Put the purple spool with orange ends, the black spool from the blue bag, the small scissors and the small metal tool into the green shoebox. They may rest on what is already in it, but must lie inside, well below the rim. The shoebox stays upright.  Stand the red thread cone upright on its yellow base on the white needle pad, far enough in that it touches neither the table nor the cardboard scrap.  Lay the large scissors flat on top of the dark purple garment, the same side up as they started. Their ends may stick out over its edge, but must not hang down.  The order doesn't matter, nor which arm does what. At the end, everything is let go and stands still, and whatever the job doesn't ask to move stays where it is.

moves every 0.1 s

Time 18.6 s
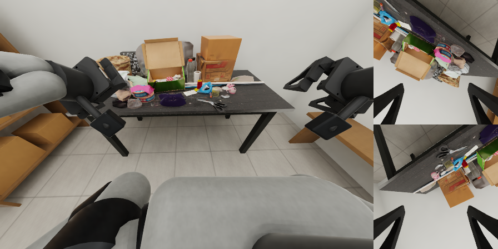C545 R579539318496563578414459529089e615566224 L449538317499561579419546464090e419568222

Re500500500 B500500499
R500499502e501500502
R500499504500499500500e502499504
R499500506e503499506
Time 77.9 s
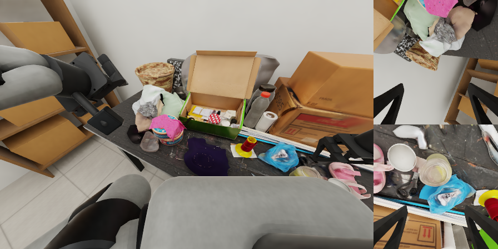C546 R613581286501599511400501507081e606509209 L449536315499561579418545464090e418566221

R517506472502497501500
R515507472502497501500
R513508471502496500500
R511509471501497500500
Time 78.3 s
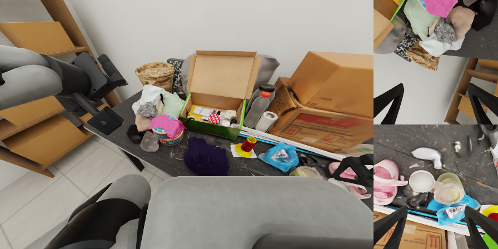C546 R620585274501599513400501501081e602514199 L449536315499561579418546464090e418566220

R510515473501498501500e477440499
R509518472500497502500e479405525
R510523468498497501500e487408537 L499496500
R509526465497497501500e491429539
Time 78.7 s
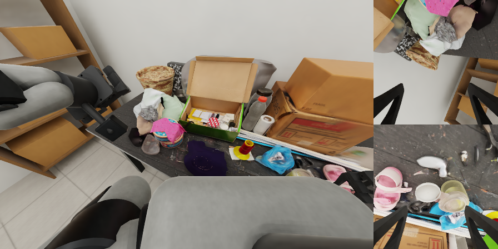C546 R621593277501598517400501498081e595500209 L447540323499561579419546464090e419567225

R506527471496498501500e500457534 L501503500e508495490
R501520480495500501500 L501505499
R502513495 L500503500
R501511498 L501505500
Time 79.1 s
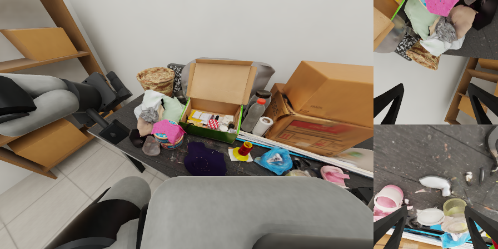C545 R624605262501599514400501498081e596496208 L448544316500561579418546465090e420570217

R500509499 L501504500
R500507499
R500507499e503495511
R500508499e504495512
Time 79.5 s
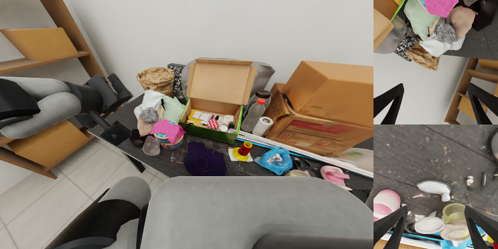C545 R623608262500599514400500498081e597496211 L449545316500561579418546465090e421571216

R501507498
R500503500
hold
hold
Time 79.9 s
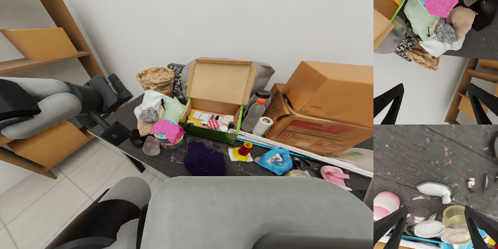C545 R623610261500599514400500498081e598495213 L449545316500561579418546465090e421571216

hold
hold
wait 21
R500510501
R501519501500501501500
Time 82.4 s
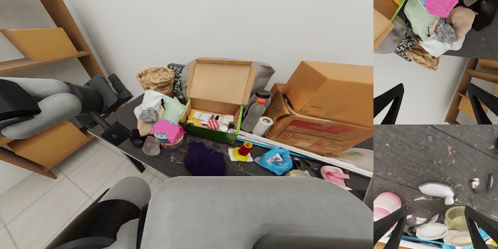C545 R624613262501599514400501499081e599496214 L449545316500561579418546465090e421571216

R498515499
R499511500
R500512500
R498513498500501500500
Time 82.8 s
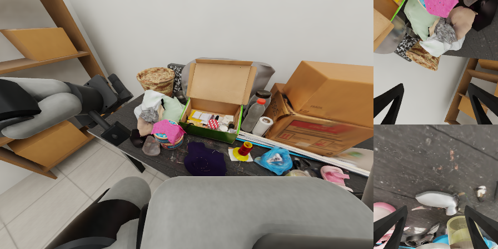C545 R624618262500599514400500500081e603498218 L449545316500561579418546465090e421571216

R498508499
R499506499
R500506500
R499506499
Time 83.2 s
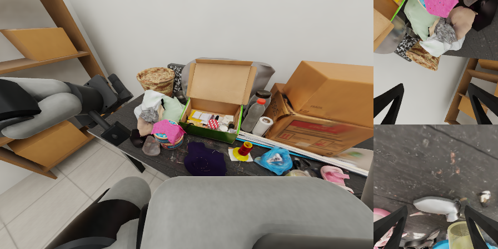C545 R624621262501599515400501500081e604499220 L449545316500561579418546465090e421571216

R499506499
R499506498
R499505498
R499502499
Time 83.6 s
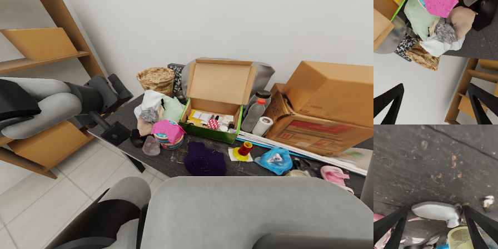C545 R624623262500599514400500500081e605500221 L449545316500561579418546465090e421571216

hold
hold
hold
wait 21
R500499500500500500460
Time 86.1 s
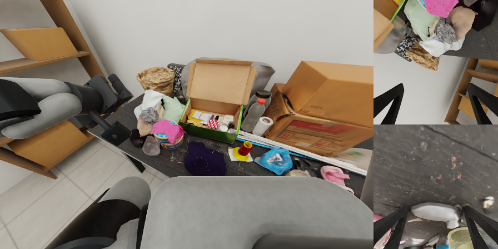C545 R624624262500599514400500500076e606500221 L449545316500561579418546465090e421571216

R500499500500500500460
R500499500500500500460
R500499500500500500460
R500499500500500500460
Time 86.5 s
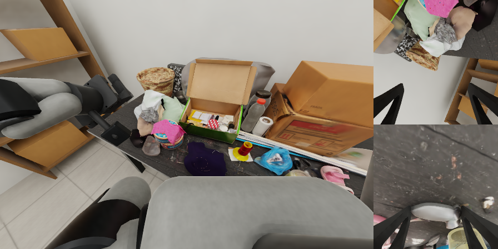C545 R624624262500599514400500501070e605500221 L449545316500561579418546465090e421571216

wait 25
R499487495
R498476491
R500460488
R503451487
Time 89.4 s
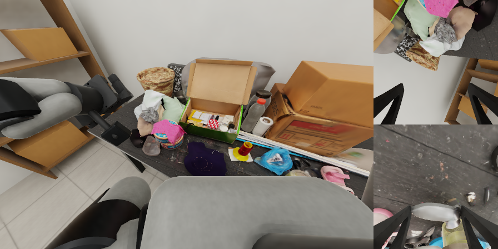C545 R622614258499599513400499500070e599496214 L449545316500561579418546465090e421571216

R502446501
R500446509
R495461522500501499490e493483498
R489474528e504490505 L500497500
